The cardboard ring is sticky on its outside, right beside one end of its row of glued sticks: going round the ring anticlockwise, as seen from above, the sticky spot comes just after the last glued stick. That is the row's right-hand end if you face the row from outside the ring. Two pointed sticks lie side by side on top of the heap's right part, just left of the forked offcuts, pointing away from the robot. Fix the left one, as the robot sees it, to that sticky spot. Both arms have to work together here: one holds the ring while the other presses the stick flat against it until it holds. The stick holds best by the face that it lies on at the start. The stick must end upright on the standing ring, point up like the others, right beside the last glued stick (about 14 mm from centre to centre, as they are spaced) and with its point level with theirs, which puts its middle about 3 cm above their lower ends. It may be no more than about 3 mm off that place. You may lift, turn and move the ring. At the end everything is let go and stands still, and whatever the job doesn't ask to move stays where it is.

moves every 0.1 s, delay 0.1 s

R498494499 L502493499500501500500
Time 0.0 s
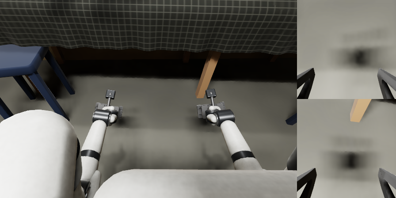C546 R582656385514564576598479500089e571606266 L446660384491567574598518496089e453606267

R497486499 L505488498499503500500
R491470498499498501500 L510473496498505500500
R486460497497497501500 L515464493497508500500
R484451496497496501500 L519453493498512500500
R483449495496496501500e503496505 L518452491497513500500
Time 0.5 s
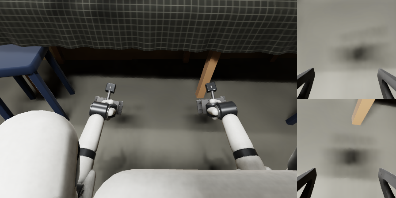C546 R578645384512566574598479503089e572605266 L450646383496568574598518489089e449605265

R482444498497496501500e503494511 L517449491497514501500
R481443499497496501500 L519448493497515501500
R478443498497495502500 L518448492496515501500
R480442498497494501500 L517448492496514501500
R480443498497495501500 L517446493497514501500
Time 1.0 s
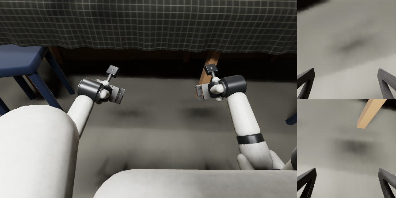C546 R569619381507572569598481510089e575601273 L458620379512572569592518466089e436596268

R479443498497495502500 L516447493497514501500
R479442498497495502500 L515447492497515501500
R484442499500492501500 L515446492497514501500
R498460499500497499500 L508465495497508501500
R502480498497502498500 L504483498499503500500e493463497
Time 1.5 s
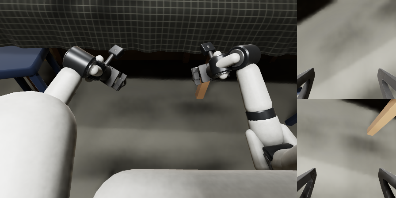C546 R558598380497575566597485522089e579592283 L465599376526574562582517445089e425583274

R494474497498497501500 L510478493497507500500e489455498
R491478496497497502500 L506482493496506501500
R495482496497501500500 L502481500500503501500
R492471497499497500500 L508472496498506500500
R490475495496499501500 L507482492496506500500
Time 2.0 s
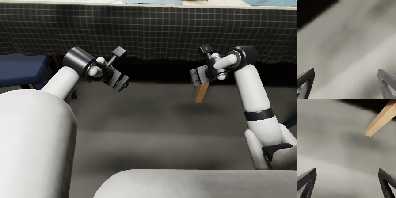C546 R557602380496577564596485523089e579592283 L468602375530576558577516438089e422579274

R490463497499495502500 L509462495498509500500
R495471498498498500500 L507472496499506500500
R496480497496502498500 L504484498e496462498
R494472498498498500500 L508476495497506501500e493453501
R491477496497498501500 L506480493496506501500
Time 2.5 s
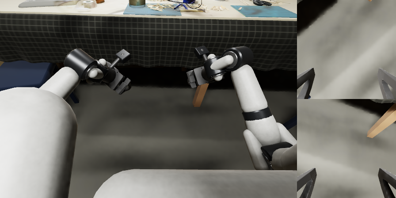C546 R553604379493578562595487527089e579591284 L472605373536577553571515431089e420575274

R496481497497502499500 L501479500
R494470498499498500500 L506471496499506500500
R490476495497497502500 L506481493497505500500
R496482497497501499500 L502484499
R495472498498498500500 L507473496498506500500
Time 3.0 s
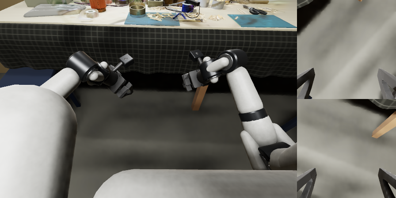C546 R549607378491580559595489530089e578592284 L474607372539578549565514425089e418571274

R490475495496499501500 L507480493496506500500
R490462497499495502500 L510461495498509501500
R494470498499498500500 L506472496499506501500
R495480497497502498500 L503484498
R494472498498498500500 L507475495498506500500
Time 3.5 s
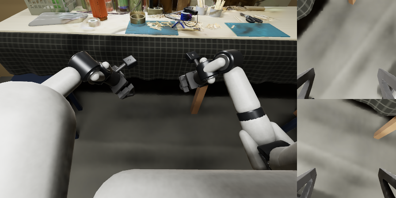C546 R546609377489582557594490533089e577591285 L477608370543579543557513419089e417568275

R490477495496498502500 L506481493496506500500
R497480497497501499500 L504482499500503500500
R495470498499498500500 L505472497499505501500
R490475495496499500500 L508480492497506500500
R489464497498495502500 L511461494498509500500
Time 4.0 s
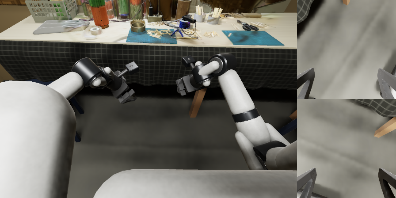C546 R542613376487584553593492535089e575592285 L480613368546580537550511414089e417568275

R494472498498498500500 L505472496498506501500
R496478498498502499500 L503483498499503501500
R494469498499498500500 L507475495497506500500
R490476494495499501500 L509480492497506500500
R490462498498495501500 L511460496499509500500
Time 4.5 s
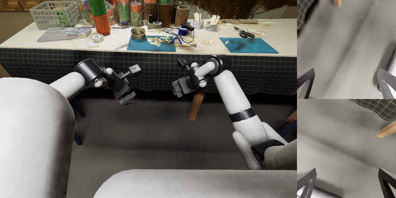C546 R538615375484585549592495539089e574592285 L482615367549582530542508410089e418566276

R495471499498499500500 L507471496499506500500
R496478498498502499500 L505483498499503500500
R493470498499499500500 L506476495498506501500
R491476493496500500500 L508480492497506500500
R489463497498495502500 L512460495498509500500
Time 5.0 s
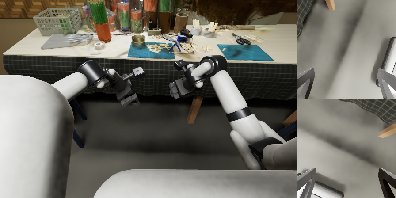C546 R534617374483587546591496541089e573591286 L485617365551583524533507406089e418565278

R494470498498498500500 L507471497499506500500
R496478498497502498500 L505482499500503500500
R495472499499499500500 L507476495498505500500
R490477494496500500500 L507482492497504500500
R488465496498496502500 L512463495499507500500
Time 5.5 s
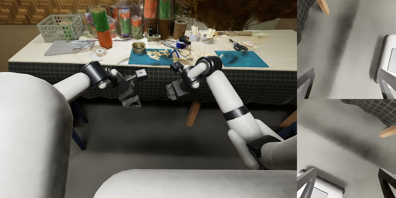C546 R531619373482588543590497544089e572591287 L488619364552583518525505403089e419565279

R492471498498499501500 L508473496499505500500
R496479498498502499500 L505484498499503500500
R496478497498502498500 L504484496498503500500
R490472494496500500500 L509476491497505500500
R491471496 L510473493498505500500
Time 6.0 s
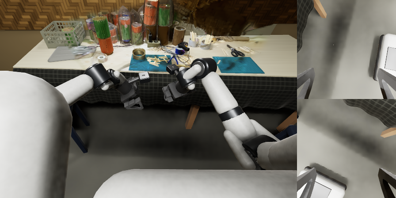C546 R528622372481589541589498545089e570591288 L490621363553584513519504402089e421566280

R494476498 L507478497500504500500
R496485498 L504490496499503500500
R498493497 L502497495
R500499497 L503501495
R500501497 L503503495
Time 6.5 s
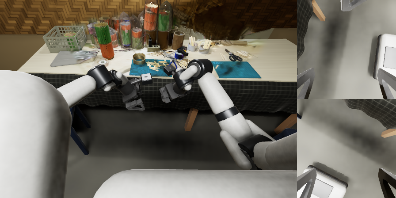C546 R525624372481590540589499545089e568592288 L492623363553584512515504401089e422566281

R500500498 L502503496
L502503496
L502503496
L501501498
hold
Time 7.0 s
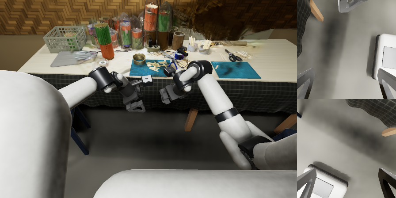C546 R526625372482590539590499545089e568592288 L493624362554584511514503401089e422567281

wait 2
B505501499
B510502498
B514503498
B517504499
B518505499
B519505499
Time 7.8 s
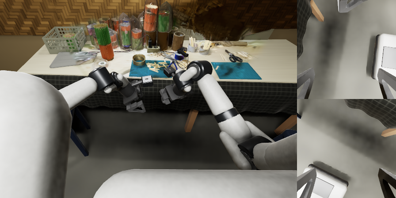C546 R526625371482590539590499545089e568592288 L493624362554584510514503401089e422567281

B519505498
B519505498
B519505498
B519505498
B519504499
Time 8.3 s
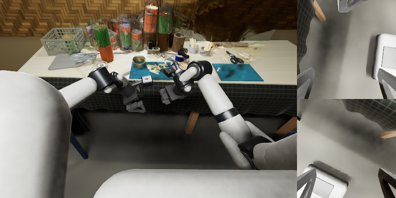C546 R526625371482590539590499545089e568592288 L493624362554584510514503401089e422567281

B519504499
B518504499
B518505498
B518505498
B519505498
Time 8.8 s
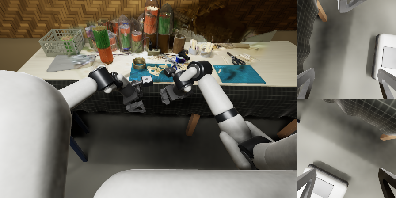C546 R526625371482590539590499545089e568592288 L493624362554584510514503401089e422567281

B519505499
B519505499
B519505499
B519505498
B519505498
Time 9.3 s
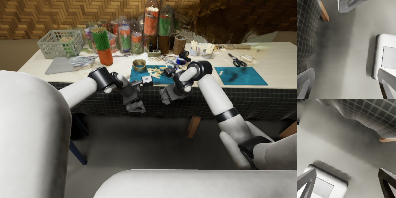C546 R526625371482590539590499545089e568592288 L493624362554584510514503401089e422567281

B518505498
B518505499
B518505499
B519504498
B519504498
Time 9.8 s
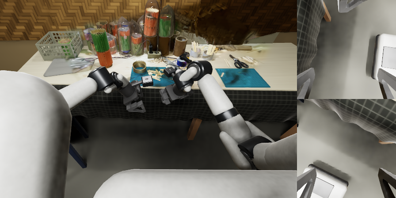C546 R526625371482590539590499545089e568592288 L493624362554584510514503401089e422567281

B519504499
B519505499
B519505499
B519505498
B519505498
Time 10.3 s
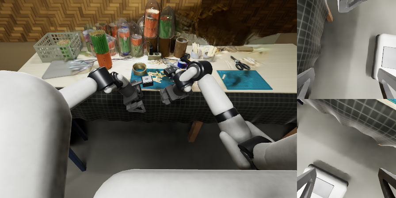C546 R526625371482590539590499545089e568592288 L493624362554584510514503401089e422567281

B518505498
B518505499
B518505499
B518505498
B519505498
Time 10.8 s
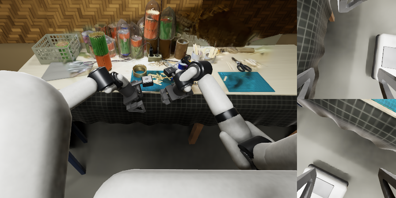C546 R526625371482590539590499545089e568592288 L493624362554584510514503401089e422567281

B519505498
B519505499
B519505499
B519504498
B519504498
